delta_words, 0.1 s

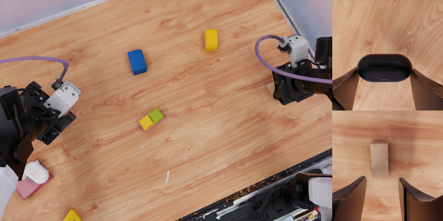R 329 709 250, -19 90 40, 91 0 43, 46. L -308 656 173, 0 79 62, 69 44 -57, 68. Camera 755, 0 96 26, 100 0 0

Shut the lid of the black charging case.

R left 5 up 3 away 4 tipaway 3 ccw 2 tipleft 2 open 1 L left 16 up 6 near 42 tipnear 9 cw 2 close 13
